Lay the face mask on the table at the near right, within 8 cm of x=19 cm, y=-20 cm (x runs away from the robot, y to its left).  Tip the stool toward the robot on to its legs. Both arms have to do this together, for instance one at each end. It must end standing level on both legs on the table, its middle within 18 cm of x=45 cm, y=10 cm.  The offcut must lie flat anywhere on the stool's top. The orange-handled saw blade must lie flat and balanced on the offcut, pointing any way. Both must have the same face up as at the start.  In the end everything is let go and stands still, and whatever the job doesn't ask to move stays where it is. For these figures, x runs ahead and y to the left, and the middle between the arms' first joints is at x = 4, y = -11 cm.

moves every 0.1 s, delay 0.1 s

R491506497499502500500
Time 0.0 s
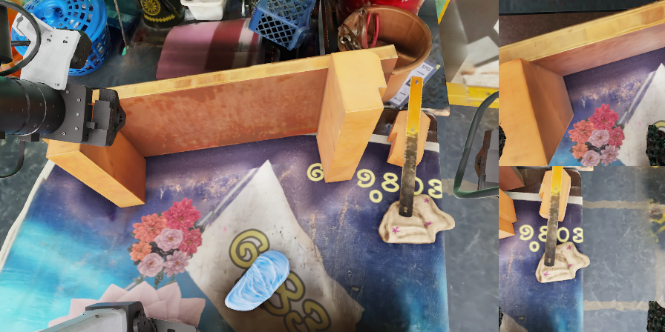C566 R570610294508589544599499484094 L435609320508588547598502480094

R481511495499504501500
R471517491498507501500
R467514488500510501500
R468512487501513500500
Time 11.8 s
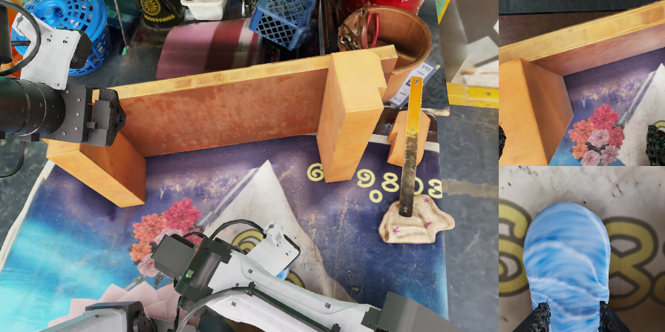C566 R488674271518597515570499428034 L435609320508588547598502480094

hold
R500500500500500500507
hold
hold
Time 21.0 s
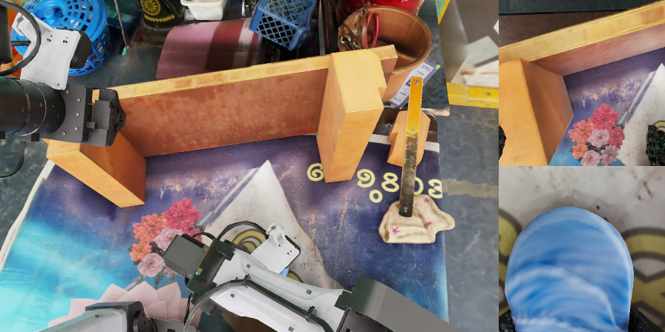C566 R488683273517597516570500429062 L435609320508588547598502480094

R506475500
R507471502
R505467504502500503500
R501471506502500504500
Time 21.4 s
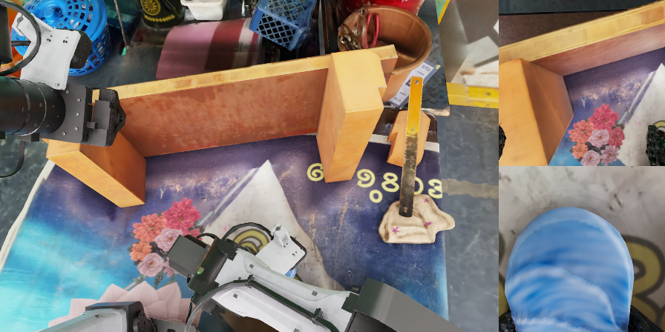C566 R492681272521597514570495429062 L435609320508588547598502480094

R498477505502500504500
R495483505502500504500
R493484505502500504500
R493484506503500504500
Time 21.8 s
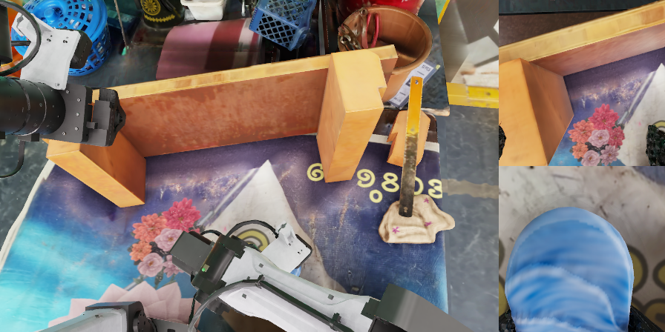C566 R493679272521597513570495429062 L435609320508588547598502480094

R493484506503500504500
R492485506503500504500
R493488505502500504500
R496494503
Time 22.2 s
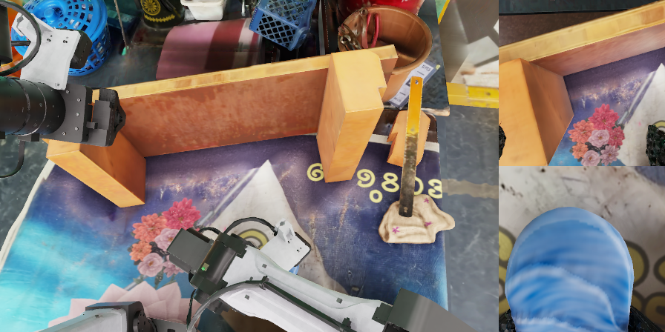C566 R492676273518597515570498429062 L435609320508588547598502480094

hold
hold
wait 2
R508500500
R518499499
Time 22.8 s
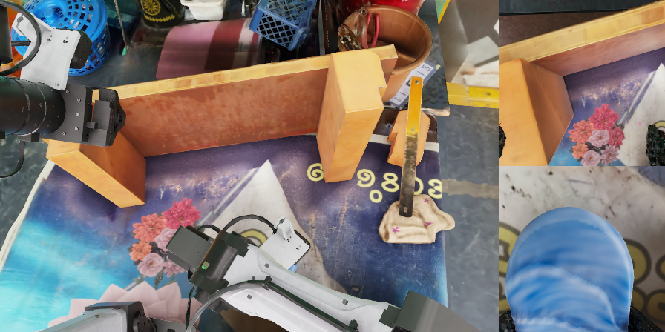C566 R492674273517597515570499429062 L435609320508588547598502480094

R531499498
R542502495
R546506494
R545507495
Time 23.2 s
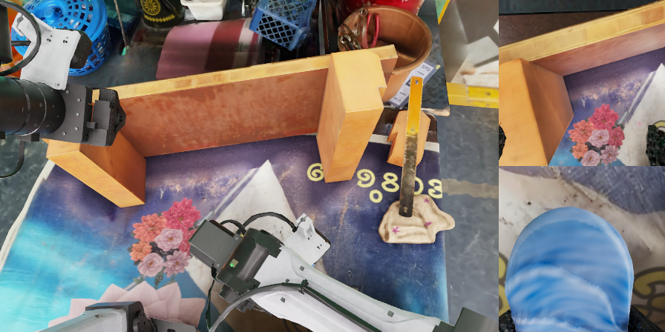C566 R501672273516597515569500427062 L435609320508588547598502480094

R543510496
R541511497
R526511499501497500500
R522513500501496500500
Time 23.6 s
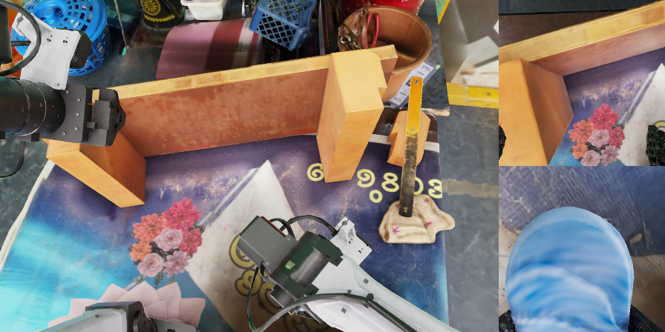C566 R516673271517597514568499427061 L435609320508588547598502480094

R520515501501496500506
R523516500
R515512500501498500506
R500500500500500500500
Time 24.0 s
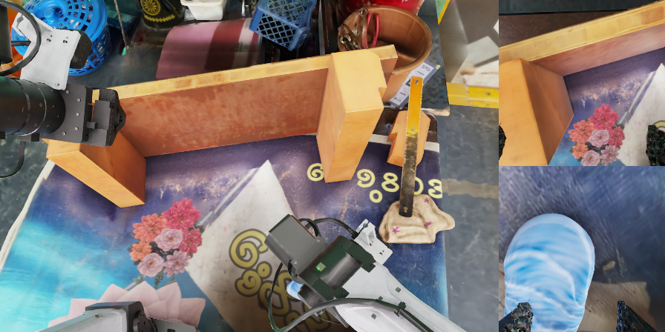C566 R523675270518597514569498427056 L435609320508588547598502480094

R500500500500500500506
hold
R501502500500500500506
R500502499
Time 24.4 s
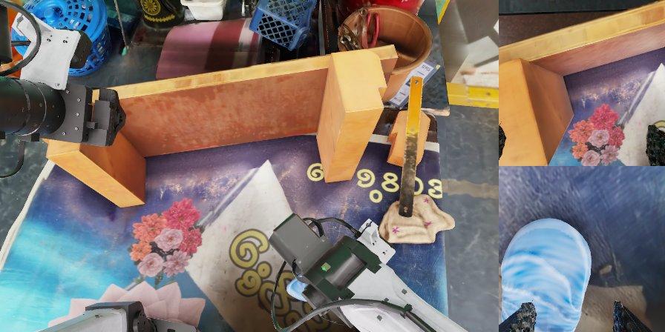C566 R523675271517597514569498428051 L435609320508588547598502480094

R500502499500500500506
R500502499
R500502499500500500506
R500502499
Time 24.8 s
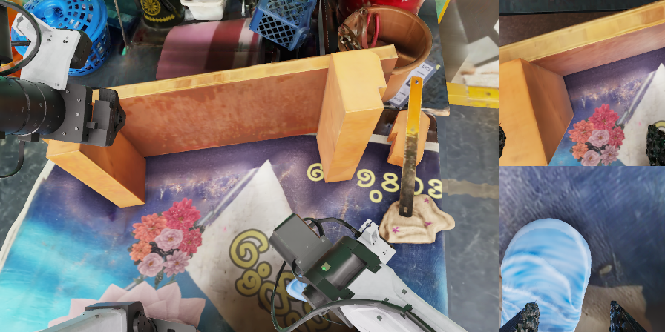C566 R523675271517597514569498428047 L435609320508588547598502480094

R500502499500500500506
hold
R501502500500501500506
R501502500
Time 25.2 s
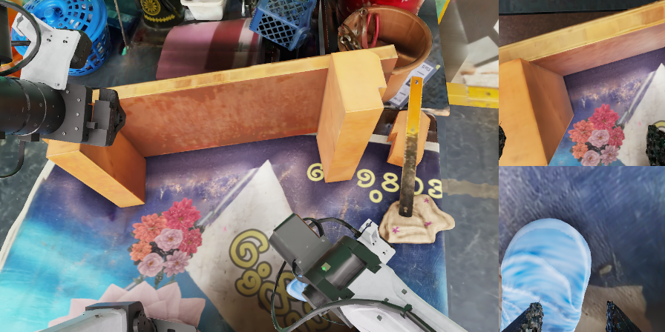C566 R523675271517597514569498428043 L435609320508588547598502480094

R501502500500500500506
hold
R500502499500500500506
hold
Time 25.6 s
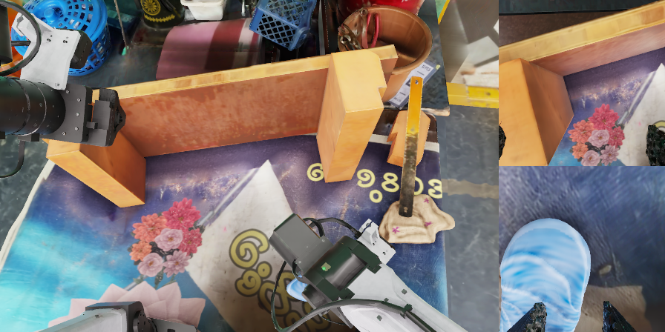C566 R524675270518597514569498428038 L435609320508588547598502480094

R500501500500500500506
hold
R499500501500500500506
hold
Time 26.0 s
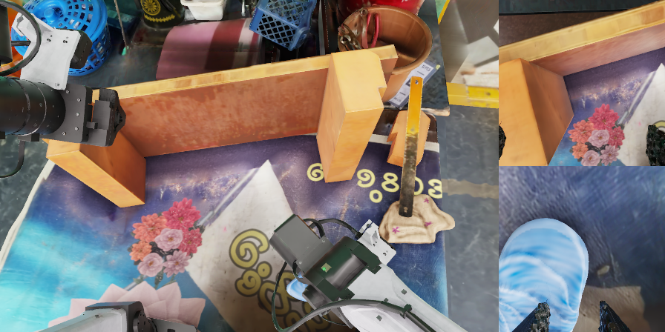C566 R524675270518597514569498428034 L435609320508588547598502480094

R499500501500500500506
hold
R500500500500500500506
hold
